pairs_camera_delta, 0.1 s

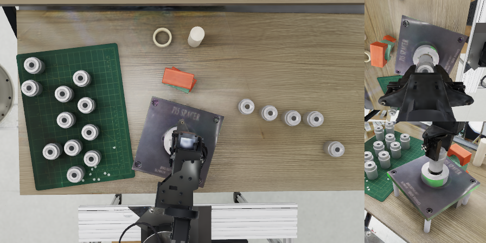R -3 43 705, -5 -6 100, 0 100 6, 30. Camera 866, 5 5 -100

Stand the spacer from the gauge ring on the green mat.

position x=-19 y=+8 z=-13 rotation rx=+0.9 ry=+0.0 rz=-0.6 grip=-30
